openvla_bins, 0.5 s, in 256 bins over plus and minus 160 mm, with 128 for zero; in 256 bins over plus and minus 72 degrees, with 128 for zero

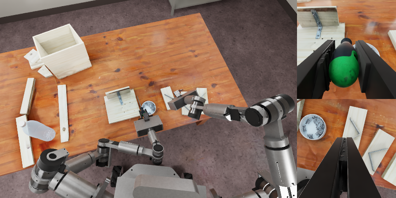R 154 8 1063, -21 1 98, 87 -45 19, 0. L -32 82 1091, -26 -52 82, 96 -25 15, 25. Camera 1172, 1 -38 -92

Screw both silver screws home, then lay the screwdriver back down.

128 128 128 128 129 129 0 130 134 133 128 129 127 0
